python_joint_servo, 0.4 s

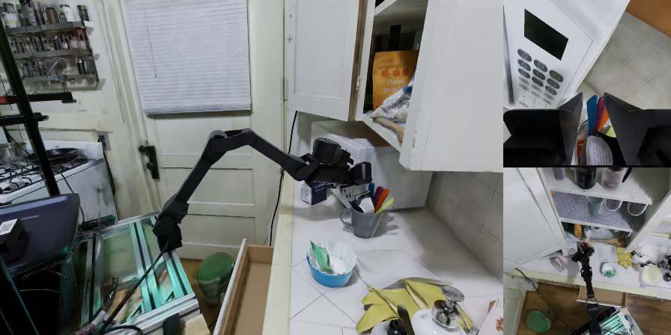R joints -22 127 90 21 -6 -33, 600 -228 163, 92 -27 -27, -11 -86 50, 31. Camera -73 -691 510, 45 82 -36, 87 -50 -4
arm.servo_j([-0.389, 2.223, 1.572, 0.373, -0.100, -0.570])
arm.gripper.move(0.031)

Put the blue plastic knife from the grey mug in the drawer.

arm.servo_j([-0.382, 2.234, 1.565, 0.412, -0.097, -0.591])
arm.gripper.move(0.032)
